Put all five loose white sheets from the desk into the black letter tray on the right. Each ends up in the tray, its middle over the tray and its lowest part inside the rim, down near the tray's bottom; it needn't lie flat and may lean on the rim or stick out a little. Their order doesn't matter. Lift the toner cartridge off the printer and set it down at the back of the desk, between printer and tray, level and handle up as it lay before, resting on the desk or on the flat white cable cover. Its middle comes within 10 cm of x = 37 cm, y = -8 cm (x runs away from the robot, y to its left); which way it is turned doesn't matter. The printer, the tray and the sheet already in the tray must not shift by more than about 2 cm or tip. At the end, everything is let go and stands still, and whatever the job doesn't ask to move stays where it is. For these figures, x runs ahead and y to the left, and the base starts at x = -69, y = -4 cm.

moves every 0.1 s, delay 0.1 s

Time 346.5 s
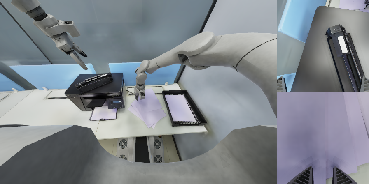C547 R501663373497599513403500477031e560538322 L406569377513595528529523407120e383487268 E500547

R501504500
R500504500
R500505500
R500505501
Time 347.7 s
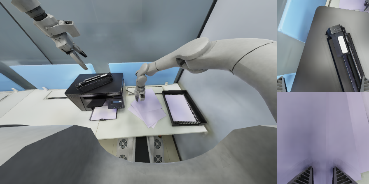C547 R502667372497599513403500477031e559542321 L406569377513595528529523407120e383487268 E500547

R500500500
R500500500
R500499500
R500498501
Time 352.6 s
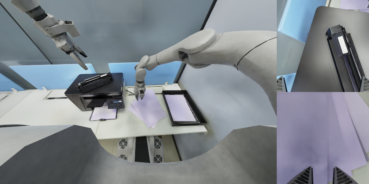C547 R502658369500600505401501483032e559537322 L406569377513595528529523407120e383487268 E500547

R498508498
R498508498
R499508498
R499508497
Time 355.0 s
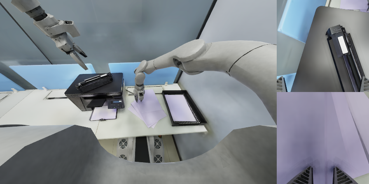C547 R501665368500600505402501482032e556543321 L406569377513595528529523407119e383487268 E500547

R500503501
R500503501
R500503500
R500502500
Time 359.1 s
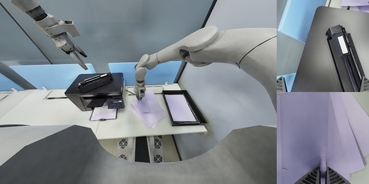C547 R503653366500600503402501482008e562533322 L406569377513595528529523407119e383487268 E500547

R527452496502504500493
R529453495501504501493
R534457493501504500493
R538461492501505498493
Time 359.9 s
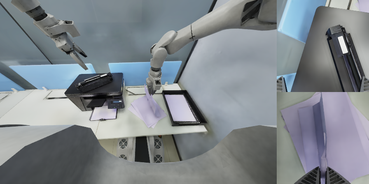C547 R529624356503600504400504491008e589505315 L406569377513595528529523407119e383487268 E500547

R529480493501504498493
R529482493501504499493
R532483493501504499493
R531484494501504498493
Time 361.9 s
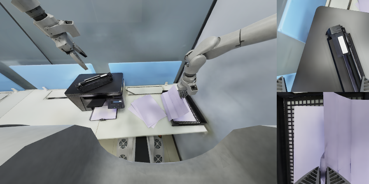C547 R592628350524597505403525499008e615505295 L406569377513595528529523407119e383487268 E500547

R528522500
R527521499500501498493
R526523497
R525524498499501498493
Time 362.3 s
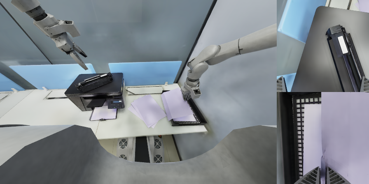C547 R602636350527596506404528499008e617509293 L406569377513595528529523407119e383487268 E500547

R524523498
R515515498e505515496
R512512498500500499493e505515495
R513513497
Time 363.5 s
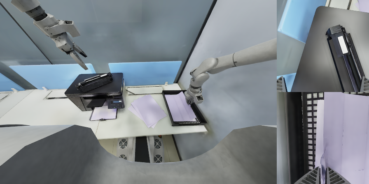C547 R616650350531595505405531499008e619518292 L406569377513595528529523407119e383487268 E500547

R505504500
R504503500
R503502499
R502501499e501505498
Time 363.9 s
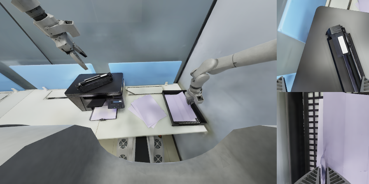C547 R617651350531595505405531499008e619519292 L406569377513595528529523407119e383487268 E500547

hold
hold
hold
R501499500500500499529
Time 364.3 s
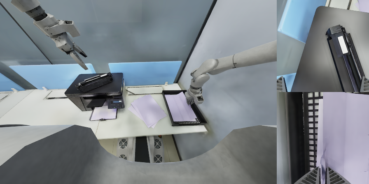C547 R617651350531595505405531500008e620520292 L406569377513595528529523407119e383487268 E500547

R501498500500500499529
R499495500500500500522
R499491500
R492472501
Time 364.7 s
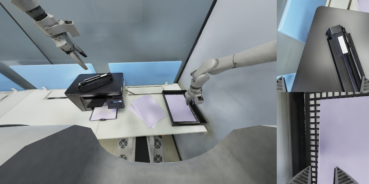C547 R617650350531595505405531499035e620519292 L406569377513595528529523407119e383487268 E500547

R486456500
R477448502
R471447502
R481467503
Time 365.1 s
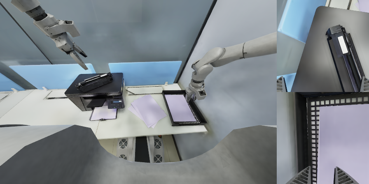C547 R610634348531595504405531500035e620513290 L406569377513595528529523407119e383487268 E500547

R494486505
R500497501
hold
hold
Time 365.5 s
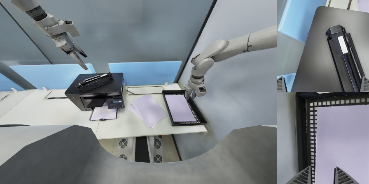C547 R607629349531595505405531500035e619509290 L406569377513595528529523407119e383487268 E500547

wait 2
R496500504e497500505
R486503512500496498500e489502517
R469511522500491497500e477507532
R446522526498487497500e465515544
R419535521497483499500e452526551
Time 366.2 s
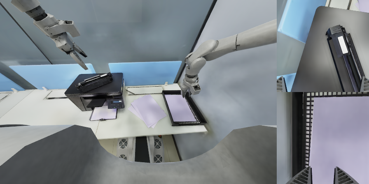C547 R598630357533594509406534492035e613511298 L406569377513595528529523407119e383487268 E500547

R391549507495481502500e443538550
R368557488494480507500e436549544
R354559464492481511500e433555532
R410538468494489507500e458536516
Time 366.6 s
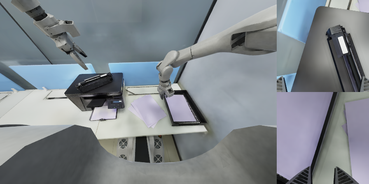C547 R552646361524596512410527467035e592524316 L406569377513595528529523407119e383487268 E500547

R413532458493491508500e459536509
R393528450492490511500e453542505
R395526440491491511500e453541502
R436518455494495507500e470527498
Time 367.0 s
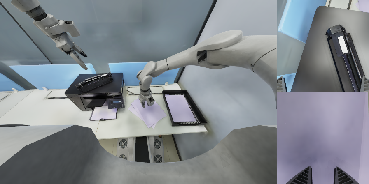C547 R512657346509599506413511452035e575539320 L406569377513595528529523407119e383487268 E500547

R473509479497498503500e488513498
R493503494
R498501498
R498501498
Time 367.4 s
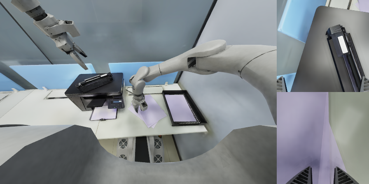C547 R501660338505600502414505449035e568545320 L406569377513595528529523407119e383487268 E500547

R498501498
R498501499
hold
hold
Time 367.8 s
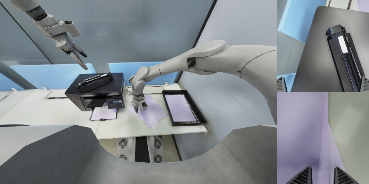C547 R501661338505600502414505449035e568545320 L406569377513595528529523407119e383487268 E500547

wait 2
R501502500500500500510
R501504500500500500510
R501505500500500500506
R501505500
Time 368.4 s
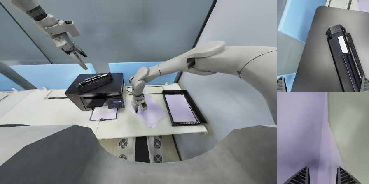C547 R501661338505600502414505449043e568545320 L406569377513595528529523407119e383487268 E500547

R502506499
R502506499
R502506500
R502506500
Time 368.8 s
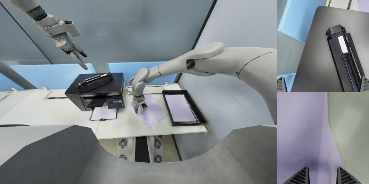C547 R501663338505600502414505449044e568546320 L406569377513595528529523407119e383487268 E500547

R502506500
R502506500
R502506500
R502506500
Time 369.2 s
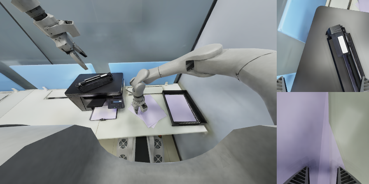C547 R502665338505600502414505449044e568547319 L406569377513595528529523407119e383487268 E500547

R501505500
R501504500
R501504500
R501504500
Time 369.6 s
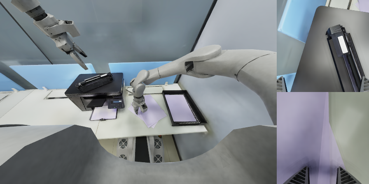C547 R502666338505600502414505449044e568548319 L406569377513595528529523407119e383487268 E500547

R501504500
R501504500
R502504500
R502504500
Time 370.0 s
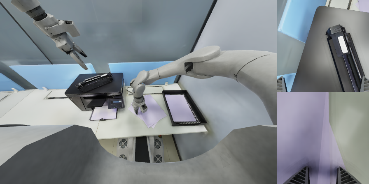C547 R502667338505600502414505449044e567549319 L406569377513595528529523407119e383487268 E500547

R501504500
R501504500
R501504499
R501504499
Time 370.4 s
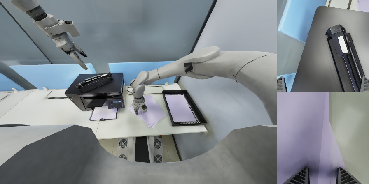C547 R502668338505600502414505449044e567549319 L406569377513595528529523407119e383487268 E500547

R500500500
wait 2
R501499500
R502498500
R502497500
R502498500
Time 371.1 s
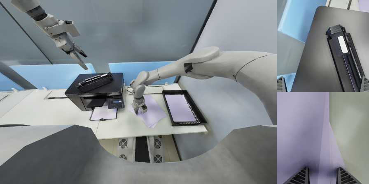C547 R502668337505600502414505449044e567549319 L406569377513595528529523407119e383487268 E500547

R501498501500500500460
R501500502500500500460
R501501501500500500475
R501501501500500500492
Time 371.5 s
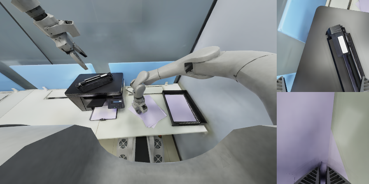C547 R502668337505600501414505449009e567549319 L406569377513595528529523407119e383487268 E500547

R501500501500500500492
R501500501501500500492
hold
R502501502
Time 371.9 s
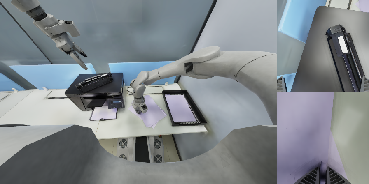C547 R502668337504600501414504449008e568549319 L406569377513595528529523407119e383487268 E500547

R502501502
R501501502
R500500500
hold
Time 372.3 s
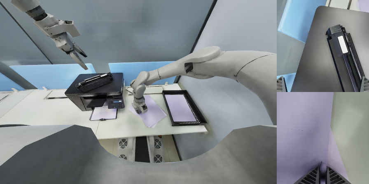C547 R502668337504600502414505449008e568549319 L406569377513595528529523407119e383487268 E500547

hold
hold
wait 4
R500494501
R500488501
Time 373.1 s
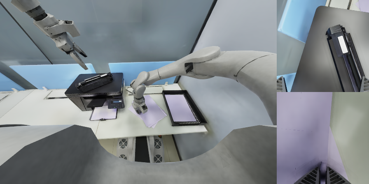C547 R502668337505600502414505449008e568549319 L406569377513595528529523407119e383487268 E500547

R500482500
R499478500
R502468502500501501492
R506459504499502501492
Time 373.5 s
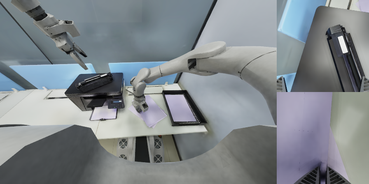C547 R503661337505600502414505449008e570544320 L406569377513595528529523407119e383487268 E500547

R514455508499505502492
R519454511500508502492
R524454513500509502492e530461498
R526454514500509503492e530460495
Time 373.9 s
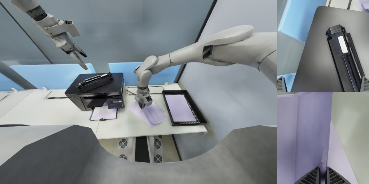C547 R509644339503600500410503456008e579534320 L406569377513595528529523407119e383487268 E500547

R529456517500510501492
R533460517500512500492
R537466517501512499492
R539469517501512498492e523469487
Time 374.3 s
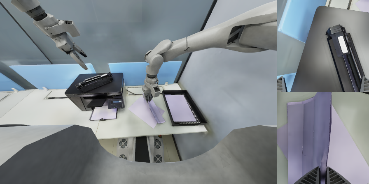C547 R522628344502600499405502470008e591521317 L406569377513595528529523407119e383487268 E500547

R540470517501513498492e520467486
R537467521502513499492
R535472519502511499492
R533479514501510498492
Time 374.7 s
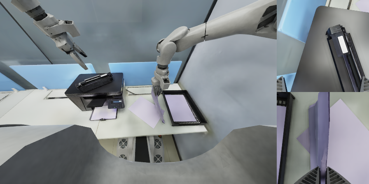C547 R538617349505600499401505487008e599511311 L406569377513595528529523407119e383487268 E500547

R528484511501509499492e508478490
R529491509501506498492e506478490
R530491511502503497492
R529496507500503498492
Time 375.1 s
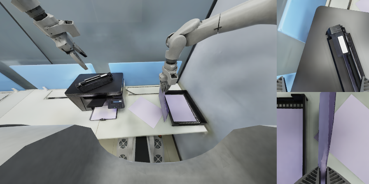C547 R551613353509600499400509498008e603505307 L406569377513595528529523407119e383487268 E500547

R531504505500502498492
R534510503500500497492e506494493
R530511501500500497492e504493495
R528507504501499497492
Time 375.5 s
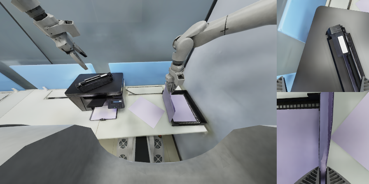C547 R564616354513599498401513500008e607505304 L406569377513595528529523407119e383487268 E500547

R530511502501499497492
R529512500500500497492
R528514498499500497492
R531516498499500497492
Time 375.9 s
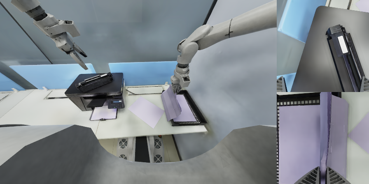C547 R576619355518598500402518500008e609505301 L406569377513595528529523407119e383487268 E500547

R529516498499500497492
R528517498499500497492
R529519498500500497492
R528519498500500497492
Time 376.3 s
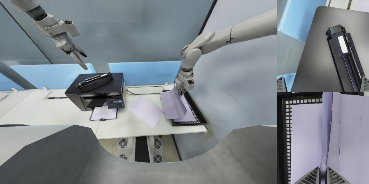C547 R589625355523597500403523499008e612509300 L406569377513595528529523407119e383487268 E500547

R526520498
R527523498499501499492
R526523497499501498492e502510499
R525524497
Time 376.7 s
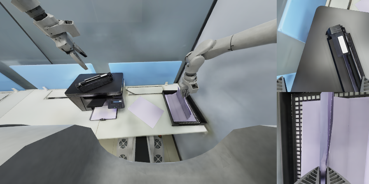C547 R600633355527596500404527500008e614513298 L406569377513595528529523407119e383487268 E500547

R524524499499500498492
R522523497
R513515496
R511513497499500499492
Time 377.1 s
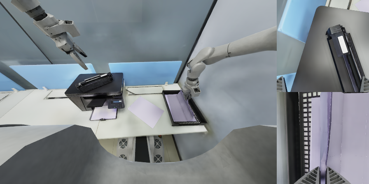C547 R609641355529596500404529500008e615517298 L406569377513595528529523407119e383487268 E500547

R511513498
R511513498
R509511498
R507509498500500499492
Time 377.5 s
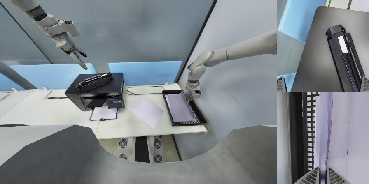C547 R614645355530595499405530500008e615519298 L406569377513595528529523407119e383487268 E500547

R505508497
R504507498
R504506498
R503506498
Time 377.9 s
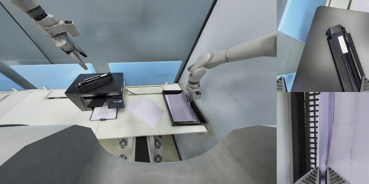C547 R616647355531595500405531500008e615521298 L406569377513595528529523407119e383487268 E500547

R503505498
R503505498
R502505498
R501503498
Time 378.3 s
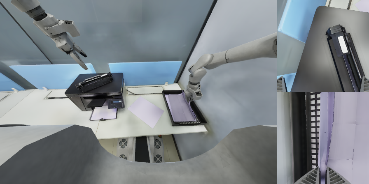C547 R617649355531595500405531500008e615521298 L406569377513595528529523407119e383487268 E500547

R500502498
R499502499
R499502499
R499502498
R499501498
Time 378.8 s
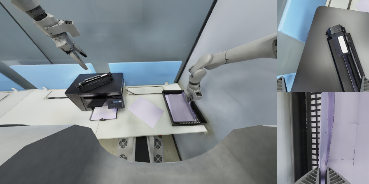C547 R618649355531595500405531500008e615522298 L406569377513595528529523407119e383487268 E500547

hold
R499500499499500500529
R499500499499500500529
R499495500500500500522
R500490501
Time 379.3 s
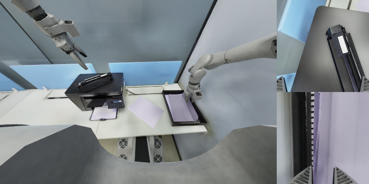C547 R617649354531595499405531499033e615521298 L406569377513595528529523407119e383487268 E500547

R494471501
R487455501
R477447503
R472446503
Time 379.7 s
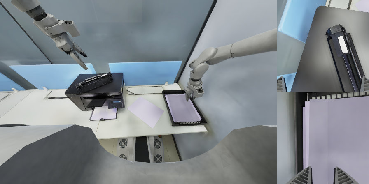C547 R613638353531595498405531500034e616516297 L406569377513595528529523407119e383487268 E500547

R483466504
R496486505
R501496502
R501498501
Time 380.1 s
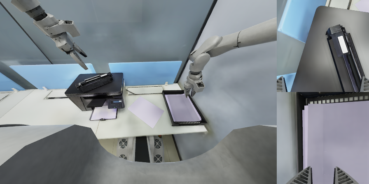C547 R607628354531595499405531500034e615510297 L406569377513595528529523407119e383487268 E500547

R501498501
R501499501
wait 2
R493502503500497499500e496501505
R471511509499490499500e485505518
R437526513498480500500e470513533
R401544506496472502500e455525543
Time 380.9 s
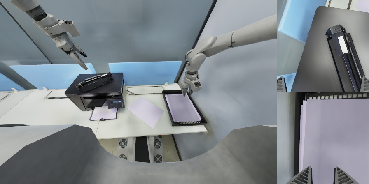C547 R599629357532595502406532491034e610512301 L406569377513595528529523407119e383487268 E500547

R368558486494466505500e443538546
R344566459491463510500e434549541
R402544462493478507500e459533522
R403538448493480509500e459535514
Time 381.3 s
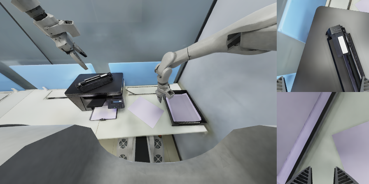C547 R550648354521597507417522449034e590524317 L406569377513595528529523407119e383487268 E500547

R375535433492476514500e450542512
R411526443493483510500e464531507
R434517448494488508500e472525502
R445510460496491507500e477520500
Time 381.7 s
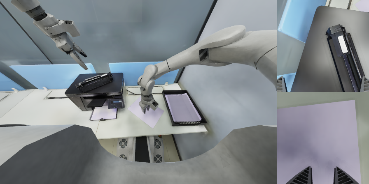C547 R514659335506600503430507429034e576536321 L406569377513595528529523407119e383487268 E500547

R466506472497494505500e486513500
R490503491
R496501498
R496501499
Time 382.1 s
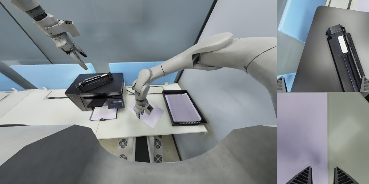C547 R503661327502600500435501424034e571540321 L406569377513595528529523407119e383487268 E500547

R497501499
R497500499
R498500500
hold
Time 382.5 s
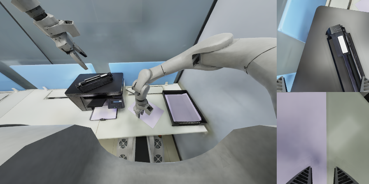C547 R503661326501600500435501424034e571540321 L406569377513595528529523407119e383487268 E500547

hold
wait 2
R499502500
R499504499
R499505499
